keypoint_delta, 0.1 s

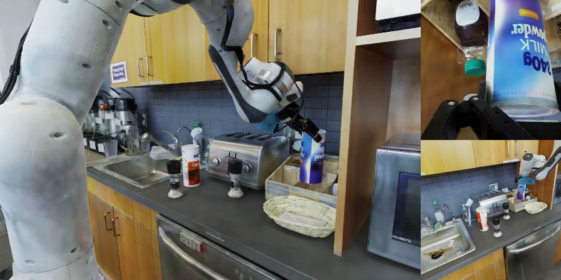R 344 165 849, 70 70 17, -20 -4 98, 75. Camera 418, -1 19 98, 100 3 0

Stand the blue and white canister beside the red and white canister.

R493490491490500533506507456
